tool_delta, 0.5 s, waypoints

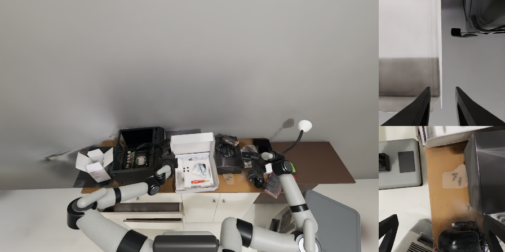R 298 884 464, -46 89 4, 10 0 100, 89. L -138 857 556, 1 31 95, -100 -1 1, 26. Camera 1127, -2 75 66, 100 3 0

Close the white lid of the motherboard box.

R500500500500500500501 L493499521500501500501
